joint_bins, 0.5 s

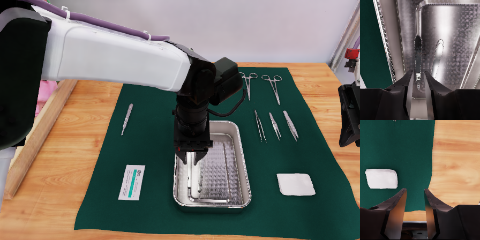R joints -11 75 55 -49 -5 -11, 254 -349 119, 36 1 -93, 2 -100 -1, 28. L joints -52 122 93 -52 -11 -50, 260 -21 41, 24 0 -97, -2 -100 -1, 18. Camera -69 -10 494, 71 2 -70, 2 -100 -1

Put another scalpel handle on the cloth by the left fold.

128 128 128 128 128 128 84 128 131 124 134 128 128 53
